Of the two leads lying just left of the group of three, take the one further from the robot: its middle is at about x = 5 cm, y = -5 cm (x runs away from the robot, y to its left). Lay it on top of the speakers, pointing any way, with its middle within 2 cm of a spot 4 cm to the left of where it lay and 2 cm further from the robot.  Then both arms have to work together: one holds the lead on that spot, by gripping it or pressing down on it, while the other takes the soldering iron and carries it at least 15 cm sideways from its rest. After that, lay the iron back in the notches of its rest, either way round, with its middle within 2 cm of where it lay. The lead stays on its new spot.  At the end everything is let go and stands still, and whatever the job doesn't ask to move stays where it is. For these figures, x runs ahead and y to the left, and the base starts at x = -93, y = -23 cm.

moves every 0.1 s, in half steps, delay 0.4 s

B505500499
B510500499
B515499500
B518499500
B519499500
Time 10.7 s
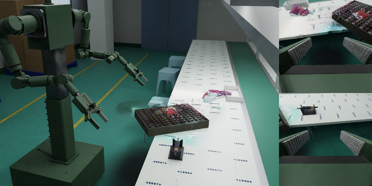C520 R450681600566570471462498408086e320630645 L516688808571567476464505407086e386633860 E500547

B519499500
B519498500
B519498500
B519498500
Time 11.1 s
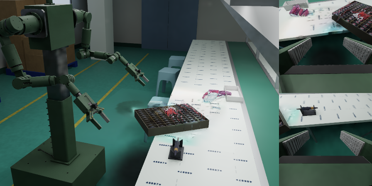C520 R453681599566570471462498408086e323630644 L519688806571567476464505407086e389633859 E500547

B519498500
B519498500
B519498500
B519498500
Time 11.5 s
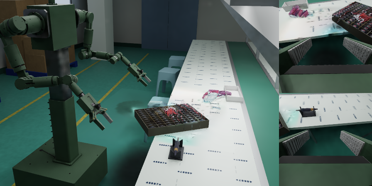C520 R457681597566570471462498408086e328630642 L524688805571567476464505407086e393633857 E500547

B519498500
B519498500
B519498500
B520498500
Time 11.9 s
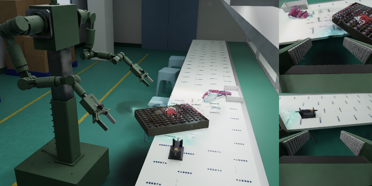C520 R462681595566570471462498408086e332630640 L528688803571567476464505407086e398633855 E500547

B520497500
B520497500
B519497500
B519498500
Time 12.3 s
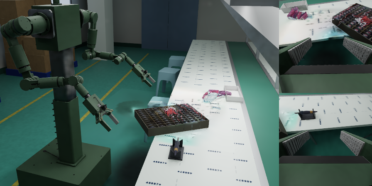C520 R466681593566570471462498408086e336630638 L533688801571567476464505407086e402633853 E500547

B519498500
B519498500
B519498500
B519498500
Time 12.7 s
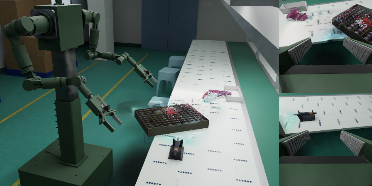C520 R471681591566570471462498408086e341630636 L537688799571567476464505407086e407633851 E500547

B519498500
B519498500
B519498500
B519498500
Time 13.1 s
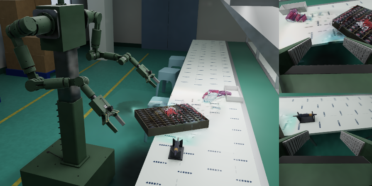C520 R475681589566570471462498408086e345630634 L541688797571567476464505407086e411633849 E500547

B519498500
B519498500
B519498500
B519498500
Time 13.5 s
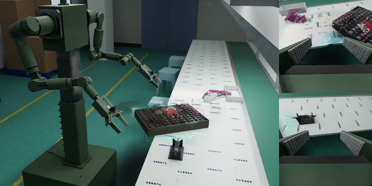C520 R480681587566570471462498408086e350630632 L546688795571567476464505407086e415633847 E500547

B519498500
B519498500
B519498500
B519498500
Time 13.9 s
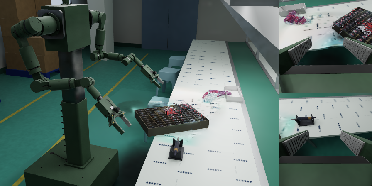C520 R483681585566570471462498408086e354630630 L550688793571567476464505407086e419633845 E500547

B519497500
B519497500
B519497500
B519498500
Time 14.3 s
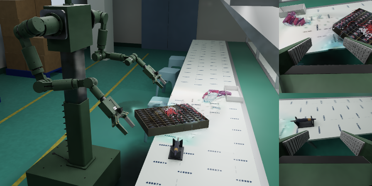C520 R488681583566570471462498408086e359630628 L555688791571567476464505407086e424633843 E500547

B519498500
B519498500
B519498500
B520498500
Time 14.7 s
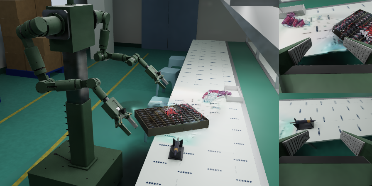C520 R493681581566570471462498408086e363630626 L559688789571567476464505407086e429633841 E500547

B520498500
B520498500
B519498500
B519498500
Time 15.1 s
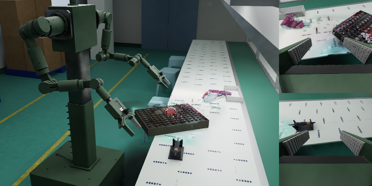C520 R497681579566570471462498408086e367630624 L564688787571567476464505407086e433633839 E500547

B519498500
B519498500
B519498500
B519498500
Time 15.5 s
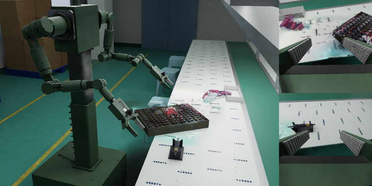C520 R502681577566570471462498408086e372630622 L568688785571567476464505407086e438633837 E500547

B519498500
B519498500
B519497500
B519497500
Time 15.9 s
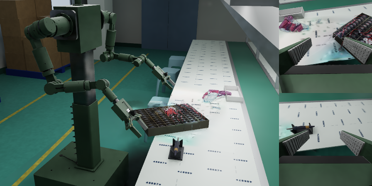C520 R506681575566570471462498408086e377630620 L573688783571567476464505407086e442633835 E500547

B519498500
B519498500
B519498500
B519498500
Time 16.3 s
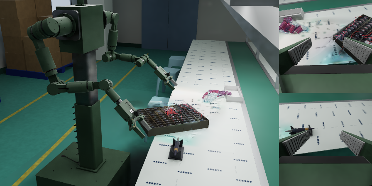C520 R511681573566570471462498408086e381630618 L577688781571567476464505407086e447633833 E500547

B519498500
B519498500
B519498500
B519498500
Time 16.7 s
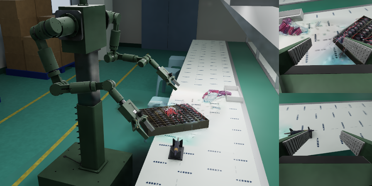C520 R515681571566570471462498408086e385630616 L582688779571567476464505407086e451633831 E500547

B519498500
B519498500
B519498500
B519498500
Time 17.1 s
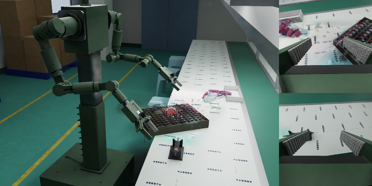C520 R520681569566570471462498408086e390630614 L586688777571567476464505407086e455633829 E500547

B519497500
B519497500
B519497500
B519498500
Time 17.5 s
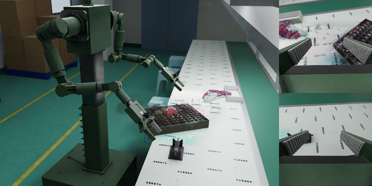C520 R524681567566570471462498408086e394630612 L590688775571567476464505407086e460633827 E500547

B520498500
B520498500
B520498500
B519498500
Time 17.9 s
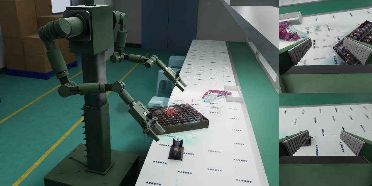C520 R528681565566570471462498408086e399630610 L595688773571567476464505407086e464633825 E500547

B519498500
B519498500
B519498500
B519498500
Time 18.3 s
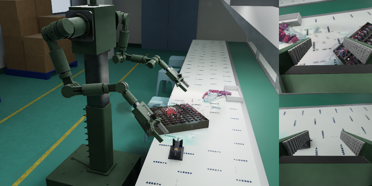C520 R533681563566570471462498408086e403630608 L599688771571567476464505407086e469633823 E500547

B519498500
B519498500
B519498500
B519498500
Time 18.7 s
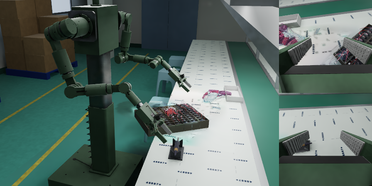C520 R537681561566570471462498408086e408630606 L604688769571567476464505407086e473633821 E500547

B519498500
B519498500
B519497500
B519497500
